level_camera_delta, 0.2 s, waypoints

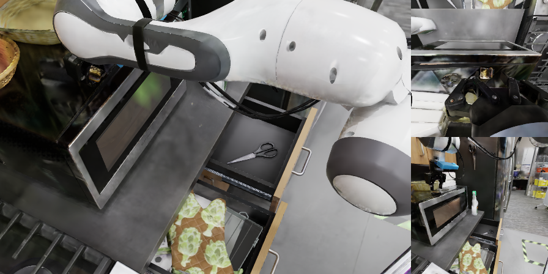R -226 610 570, -22 97 10, -47 -2 -88, 66. Camera 964, 0 83 55, 100 0 0

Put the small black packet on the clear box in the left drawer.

R492515509503501501499
